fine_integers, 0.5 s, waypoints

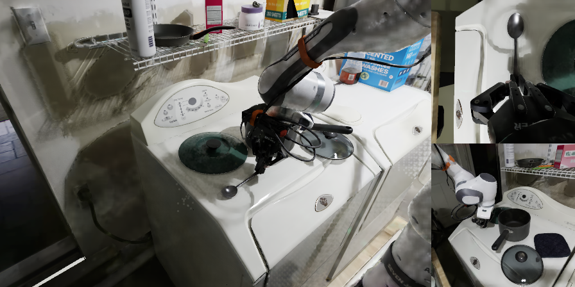R 427 45 30, -2 33 -94, 100 4 -1, 14. Camera 10 526 567, 66 -48 -58, -59 -81 1
42705,4508,3037,-19958,-20704,-3337,1425

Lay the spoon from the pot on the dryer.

42550,4425,1930,-20248,-20641,-3312,3740
